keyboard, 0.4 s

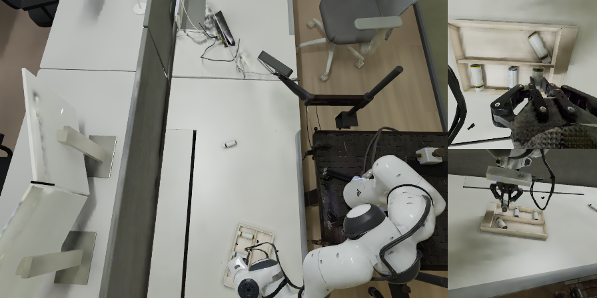R 81 1260 -192, 1 100 0, -24 0 -97, 23. Camera 1325, 0 95 30, 100 0 0

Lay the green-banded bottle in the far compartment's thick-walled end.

> x23
